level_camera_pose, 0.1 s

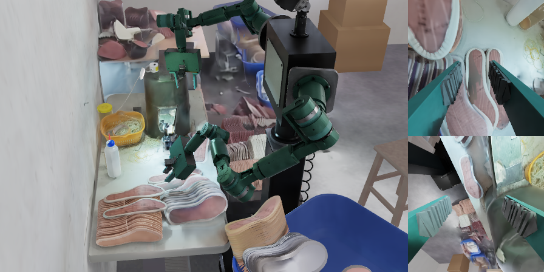R -77 1016 1891, 10 99 -3, -95 10 29, 73. L -149 1232 1519, -53 84 12, -22 -27 94, 37. Camera 1330, 0 56 83, 100 0 0
R481754723510599497405510529073 L463808630447584512478473594037

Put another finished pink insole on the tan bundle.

L463813632446583513478472593036
